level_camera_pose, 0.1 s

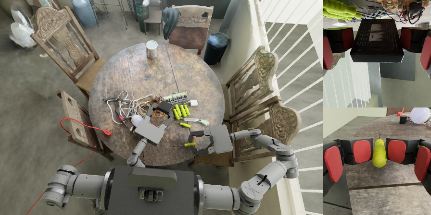R 205 1252 258, -93 34 -13, -13 2 99, 2. L 31 1208 517, 43 28 86, -87 -13 48, 74. Camera 1317, 1 91 41, 100 -1 0
R551813314407534487487502599002 L508802379543528586413487548074

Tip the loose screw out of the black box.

R554811315408538491492502600000 L509798383546540579413503549062
